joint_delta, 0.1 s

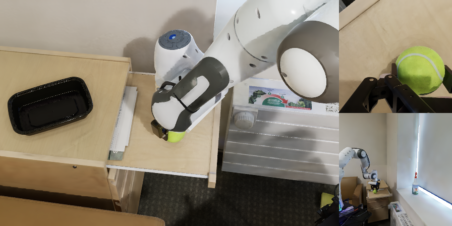R joints 3 43 3 -111 -5 154 -4, 609 59 7, 1 -1 -100, -19 98 -1, 66. Camera 80 453 978, 48 -35 -80, -59 -81 0

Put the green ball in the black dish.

R529484510588507390527460
